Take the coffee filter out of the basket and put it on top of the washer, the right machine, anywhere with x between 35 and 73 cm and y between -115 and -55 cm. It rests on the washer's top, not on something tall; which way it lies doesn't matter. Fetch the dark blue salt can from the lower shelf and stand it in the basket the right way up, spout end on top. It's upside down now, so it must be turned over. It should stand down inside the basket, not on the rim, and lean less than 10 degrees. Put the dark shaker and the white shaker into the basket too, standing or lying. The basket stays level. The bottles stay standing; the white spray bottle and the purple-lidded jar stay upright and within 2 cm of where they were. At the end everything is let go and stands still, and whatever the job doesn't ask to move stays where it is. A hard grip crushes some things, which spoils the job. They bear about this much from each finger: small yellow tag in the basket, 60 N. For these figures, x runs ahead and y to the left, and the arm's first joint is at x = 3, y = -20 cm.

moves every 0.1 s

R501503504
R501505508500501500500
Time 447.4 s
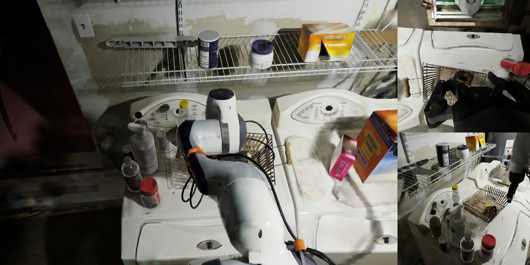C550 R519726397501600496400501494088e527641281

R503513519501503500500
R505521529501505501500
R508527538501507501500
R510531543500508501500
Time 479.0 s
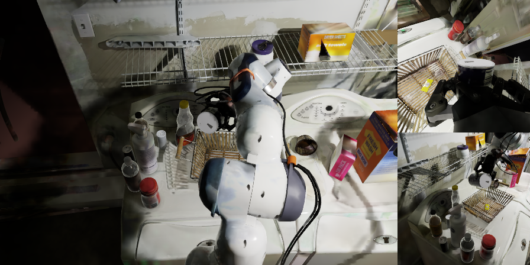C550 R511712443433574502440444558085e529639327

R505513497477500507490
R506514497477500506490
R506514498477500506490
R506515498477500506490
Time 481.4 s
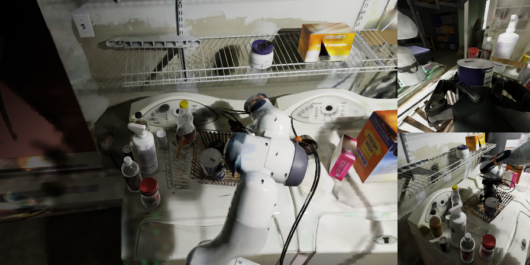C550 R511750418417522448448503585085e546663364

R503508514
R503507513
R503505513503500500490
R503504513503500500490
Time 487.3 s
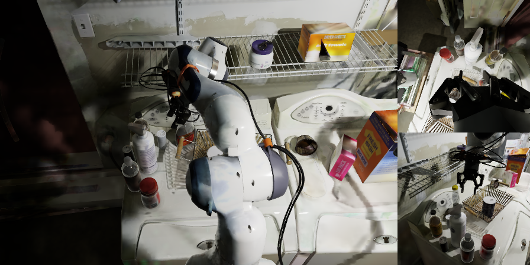C550 R476712442455588483475506597064e522641336

R479522529505509486500
R481527535505509487500
R483530540504508487500
R484532545504508487500
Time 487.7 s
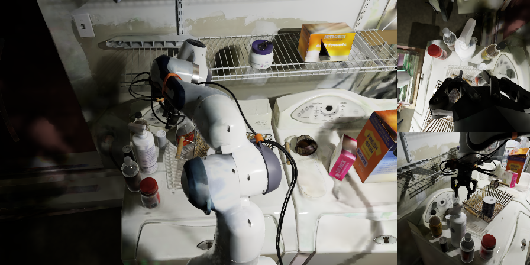C550 R471720448468594491480503598064e519642339

R487523538503507491500
R486523539503507492500
R488522537503507492500
R489521537503507491500
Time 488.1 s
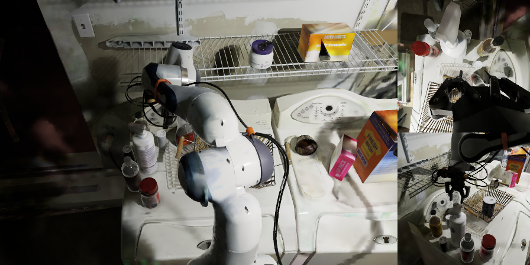C550 R469726455476597494484502599064e517645345

R488519533503507493500
R489517530503506494500
R491515527502506495500
R494513524502505496500
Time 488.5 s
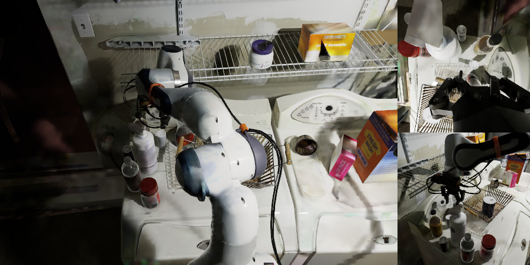C550 R466732460483599497486501599064e515649350

R495510522502505497500
R496509521502505497500
R496508519502505497500
R496508518502505497500
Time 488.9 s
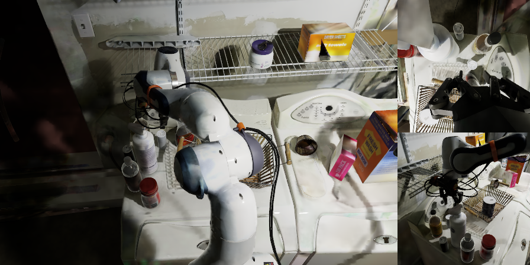C550 R465735463486599498487500599064e514650352

R495509517502505498500
R496509516501505498500
R497507514501505499500
R498504514501505499500
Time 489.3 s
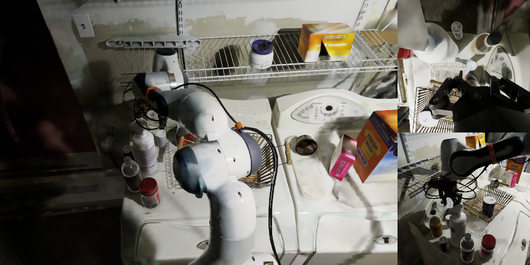C550 R464737464487599498488500599064e514651354

R498502514501504499500
R498501513501504499500
R498501513501504499500
R498502511501503499500
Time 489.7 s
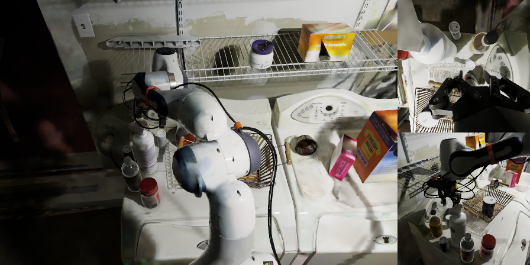C550 R464737466488599499490500599064e513652355

R499502508
R499502504
hold
hold
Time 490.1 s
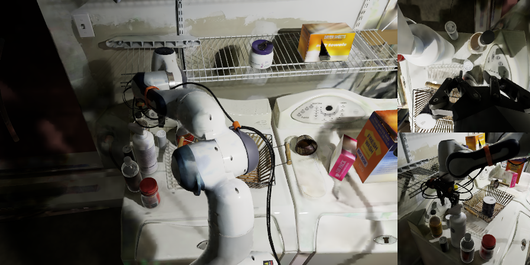C550 R464738468488599500491499600064e512653356

R501498498
R501498498
R501498497
R501499497
R501499497
R501499497
R501499497
R501499497
R501499497
R501499497
R501499497
R501499497
R501499497
R501500497
R501500497
